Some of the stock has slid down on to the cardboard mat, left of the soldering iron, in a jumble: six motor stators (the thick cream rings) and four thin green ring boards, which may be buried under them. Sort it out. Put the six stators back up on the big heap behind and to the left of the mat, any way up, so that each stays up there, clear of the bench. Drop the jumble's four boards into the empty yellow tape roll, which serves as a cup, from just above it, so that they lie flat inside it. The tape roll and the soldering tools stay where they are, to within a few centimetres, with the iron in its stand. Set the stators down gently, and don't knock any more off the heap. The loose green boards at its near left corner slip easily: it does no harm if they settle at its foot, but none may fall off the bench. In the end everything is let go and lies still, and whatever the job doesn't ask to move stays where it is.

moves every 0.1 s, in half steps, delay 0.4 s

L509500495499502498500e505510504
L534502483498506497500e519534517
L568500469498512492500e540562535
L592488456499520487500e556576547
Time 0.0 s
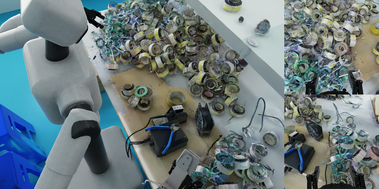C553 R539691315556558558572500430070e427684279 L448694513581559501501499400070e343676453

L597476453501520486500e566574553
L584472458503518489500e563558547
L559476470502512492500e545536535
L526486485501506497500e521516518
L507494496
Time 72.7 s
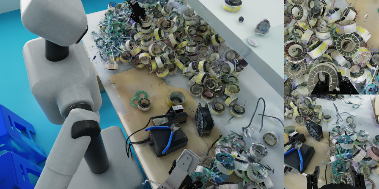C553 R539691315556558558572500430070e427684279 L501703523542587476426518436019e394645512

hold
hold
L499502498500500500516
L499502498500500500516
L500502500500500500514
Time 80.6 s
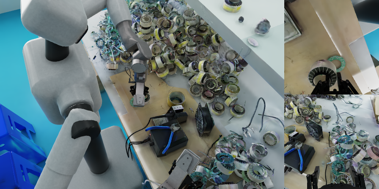C553 R539691315556558558572500430070e427684279 L495736423494600503400494504017e462637486

L509424611497524490490
L513428614496524489490
L510432616497524490490
L513434618497524490490
L514440620496524489490
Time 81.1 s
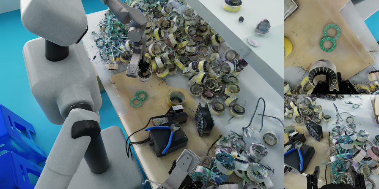C553 R539691315556558558572500430070e427684279 L496717447501600501403500526017e441620499

L514444623496522489490
L511454627497520490490e447512511
L514462627497518490490e463510507
L510480613498512492490
L509496598499508494490
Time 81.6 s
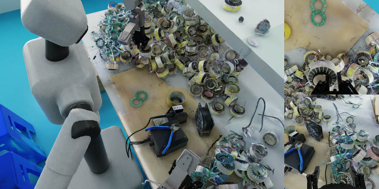C553 R539691315556558558572500430070e427684279 L498702475507600496414508550017e418620507

L505518566498506497490
L504530544498504497490
L502532520
L500528509498502501490
L501514502
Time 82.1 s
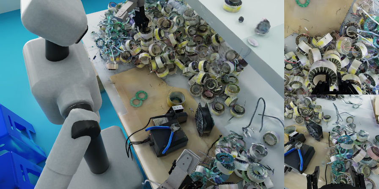C553 R539691315556558558572500430070e427684279 L500698502512599493423514562017e411624509

L504504503
L505496502
L503496501
L503496501
L503496501
